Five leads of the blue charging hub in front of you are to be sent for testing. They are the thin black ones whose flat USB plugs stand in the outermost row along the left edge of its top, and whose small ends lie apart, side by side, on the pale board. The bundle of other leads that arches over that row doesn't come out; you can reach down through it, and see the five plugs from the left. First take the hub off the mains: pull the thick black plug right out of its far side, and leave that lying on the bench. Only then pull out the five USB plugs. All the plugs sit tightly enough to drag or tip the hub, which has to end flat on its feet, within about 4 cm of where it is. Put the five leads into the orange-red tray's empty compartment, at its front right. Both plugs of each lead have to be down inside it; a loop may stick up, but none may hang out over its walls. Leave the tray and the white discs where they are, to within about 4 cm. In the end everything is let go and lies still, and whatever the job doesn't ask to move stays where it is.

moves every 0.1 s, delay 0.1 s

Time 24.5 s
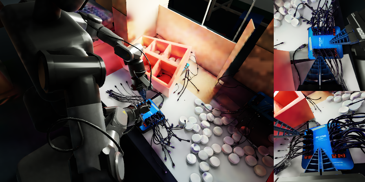C553 R509712369546571553549530418004e475627276 L513700388527586456415500448002e441621449

R498506495 L499487504
R498506495 L501490502
R498506495 L501495501
R498506495 L501497500
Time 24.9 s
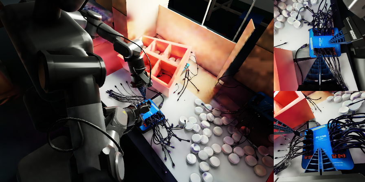C553 R509712369546571553549530418004e475627276 L513696389527586456415500448002e441619452

R498506495
R498506495
R498506495
R498506495
R498506495
R498506495
R498506495
R498506495
R498506495 L502491503500498500499
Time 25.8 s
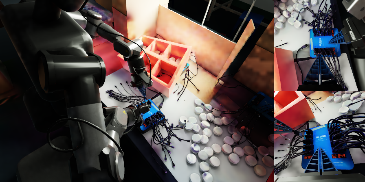C553 R509712369546571553549530418004e475627276 L513695389527586456415500448002e441618453

R498506495 L504483505499496499499
R498506495 L510463509499491497499
R498506495 L512448512499487497499
R498506495 L516437515498486495499
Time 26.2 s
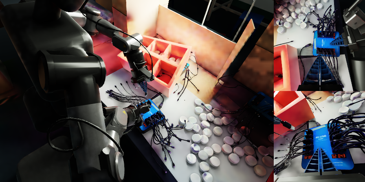C553 R509712369546571553549530418004e475627276 L516681393534585459423501437002e440614457

R498506495 L517436517498486495499
R498506495 L520437520498484495499e499483510
R498506495 L522437521498482495499e501484506
R498506495 L523439524498480495499
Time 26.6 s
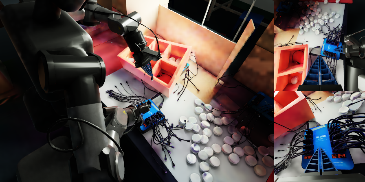C553 R509712369546571553549530418004e475627276 L522659400547581465438502421002e439606462

R498506495 L525439526498479494499
R498506495 L527443528498478494499
R498506495 L529447530497477494499
R498506495 L532459535498480495499
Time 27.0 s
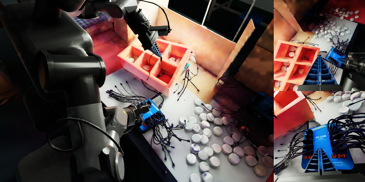C553 R509712369546571553549530418004e475627276 L533635411561576480467502406002e441597464

R498506495 L534470538499484496499
R498506495 L536491540498485496499
R498506495 L537506540498485496499
R498506495 L529528534498490499499e505509493
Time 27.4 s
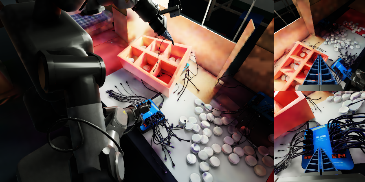C553 R509712369546571553549530418004e475627276 L547625428570571495491501400002e445592461

R498506495 L522540526499495500499
R498506495 L514551517
R498506495 L510555508
R498506495 L511557503
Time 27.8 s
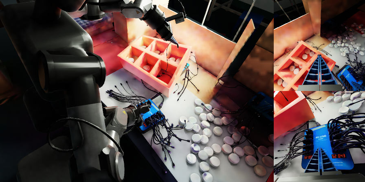C553 R509712369546571553549530418004e475627276 L556640437571570499499500400002e446598458

R498506495 L514557502
R498506495 L502557500
R498506495 L488558500
R498506495 L481559500e484534496
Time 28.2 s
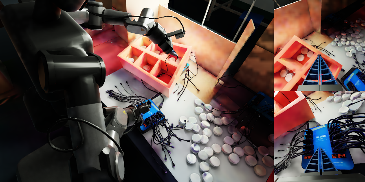C553 R509712369546571553549530418004e475627276 L560662438571570499499500400002e447608453

R498506495 L480557498e484533494
R498506495 L485552497
R498506495 L489549499
R498506495 L492540499
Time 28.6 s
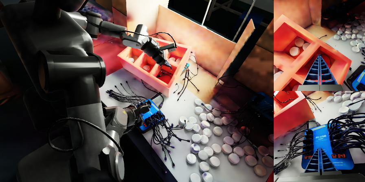C553 R509712369546571553549530418004e475627276 L554683438571570499499500400002e442619451

R498506495 L493533500
R498506495 L496521500
R498506495 L497515499
R498506495 L499507499
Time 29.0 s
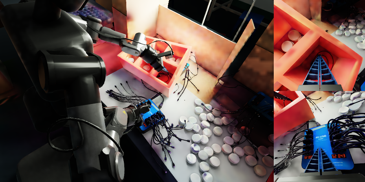C553 R509712369546571553549530418004e475627276 L552694438571571499499500400002e441623447

R498506495 L498504499
R498506495 L499502500
R498506495 L499502500
R498506495 L499502500
R498506495 L499502500
R498506495 L499502500
R498506495
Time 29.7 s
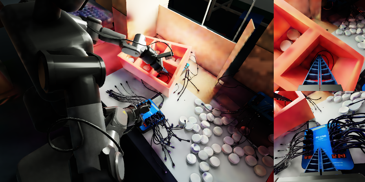C553 R509712369546571553549530418004e475627276 L552696438571571499499500400002e441624447

R498506495
R498506495
R498506495
R498506495 L500499500500500500514
R498506495 L500498500500500500510
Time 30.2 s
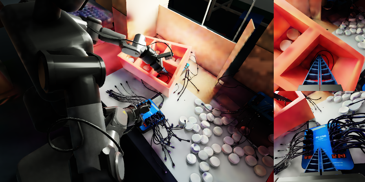C553 R509712369546571553549530418004e475627276 L551696438571571499499500400003e441624447

R498506495 L498489500500500500506
R498506495 L496481500
R498506495 L489463495
R498506495 L481450490
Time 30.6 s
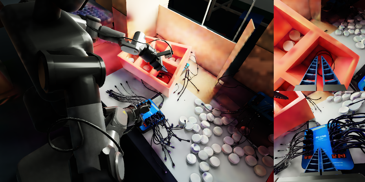C553 R509712369546571553549530418004e475627276 L548688437570572499499500400011e438622452

R498506495 L479461478501512501500
R498506495 L477480470503523504500
R498506495 L473493463503526506500
R498506495 L471496456503527505500
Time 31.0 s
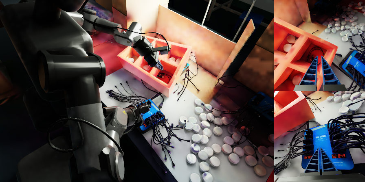C553 R509712369546571553549530418004e475627276 L540678427565574486477501403011e434618459

R498506495 L469500453503528506500
R498506495 L469500454503528506500
R498506495 L472502458503527505500e509499493
R498506495 L473505460503527506500e512503488
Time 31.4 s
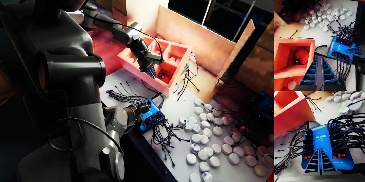C553 R509712369546571553549530418004e475627276 L527679408548581466439502420011e436614460

R498506495 L472515462502520505500
R498506495 L472521463502515503500
R498506495 L472532470502511503500
R498506495 L477537478502508502500
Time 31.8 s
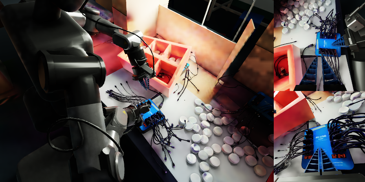C553 R509712369546571553549530418004e475627276 L515686392532584457420500441011e439617456

R498506495 L483537487502505501500
R498506495 L487532491501503501500
R498506495 L493528496
R498506495 L497527499
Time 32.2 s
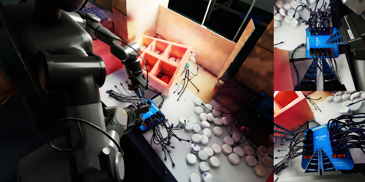C553 R509712369546571553549530418004e475627276 L509701387528586456416500446011e438623451

R498506495 L499520500
R498506495 L499513500
R498506495 L501505500
R498506495
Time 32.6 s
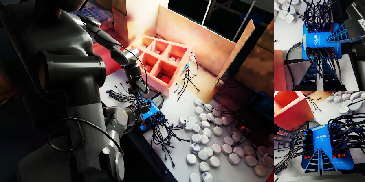C553 R509712369546571553549530418004e475627276 L508707386528586457416500446011e437626449

R498506495
R498506495
R498506495
R498506495
R498506495
R498506495
R498506495 L500500500500500500488
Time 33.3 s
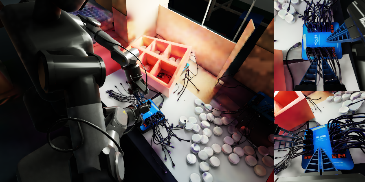C553 R509712369546571553549530418004e475627276 L508707387528586457416500446011e437626449

R498506495 L499500500500500500488
R498506495
R498506495
R498506495 L500497499
R498506495 L500495499
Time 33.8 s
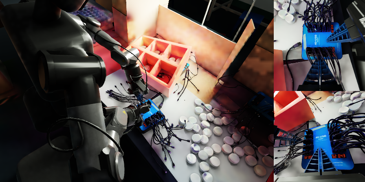C553 R509712369546571553549530418004e475627276 L508707387527586457416500446002e437626449

R498506495 L501491498
R498506495 L502488497
R498506495 L502482497
R498506495 L501481500
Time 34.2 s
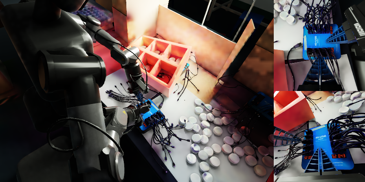C553 R509712369546571553549530418004e475627276 L508704386527586457416500446002e438625450

R498506495 L500481502
R498506495 L499481503
R498506495 L499486503
R498506495 L500491502
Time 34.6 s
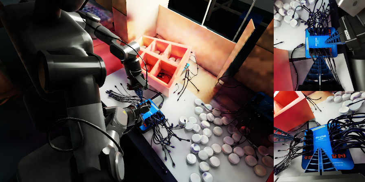C553 R509712369546571553549530418004e475627276 L508697387527586457416500446002e438622453

R498506495 L500496501
R498506495
R498506495
R498506495
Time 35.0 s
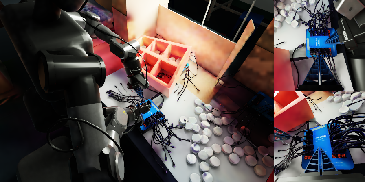C553 R509712369546571553549530418004e475627276 L508695387528586457416500446001e437621454

R498506495
R498506495
R498506495
R498506495
R498506495 L502492502500498499499
R498506495 L504484504499496499499
R498506495 L509466509499492498499
R498506495 L512452512499489497499
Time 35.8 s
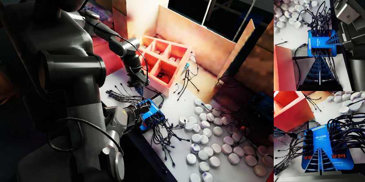C553 R509712369546571553549530418004e475627276 L509688389531585458420499440001e437618456

R498506495 L517442515499488495499
R498506495 L518440517499487496499
R498506495 L520439520498485495499e501485509
R498506495 L522440520498484495499e502486507
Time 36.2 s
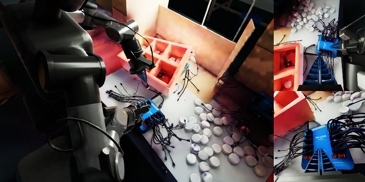C553 R509712369546571553549530418004e475627276 L515667395542583463432502427001e437611461

R498506495 L523443523498482495499
R498506495 L525443525498481494499
R498506495 L527445527498480494499
R498506495 L529447529498479494499
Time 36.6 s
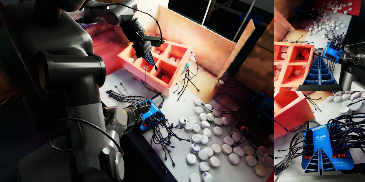C553 R509712369546571553549530418004e475627276 L526641406558578475458502409001e439602463

R498506495 L532455532498480494499
R498506495 L533462534498481495499e509470500
R498506495 L535478537498484497499e508475499
R498506495 L538489541500488497499
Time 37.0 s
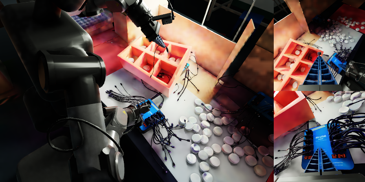C553 R509712369546571553549530418004e475627276 L538626418567573488482501402001e442594463

R498506495 L536509540500488498499
R498506495 L534519536499488497499
R498506495 L524535526499494499499
R498506495 L516546518
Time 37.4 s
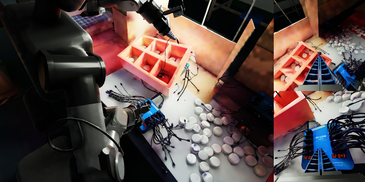C553 R509712369546571553549530418004e475627276 L553631435572570499498500400001e446595460

R498506495 L512553511
R498506495 L511553507
R498506495 L511554503
R498506495 L511555501
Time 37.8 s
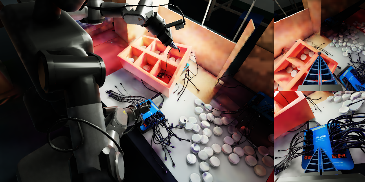C553 R509712369546571553549530418004e475627276 L559651438571570499498500400001e446604456

R498506495 L497556500
R498506495 L484555500
R498506495 L480555500
R498506495 L482554500e485531493
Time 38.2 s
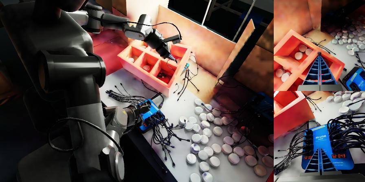C553 R509712369546571553549530418004e475627276 L556673438571570499499500400001e444613452

R498506495 L487550499e490526489
R498506495 L491546499
R498506495 L494535500
R498506495 L494530500
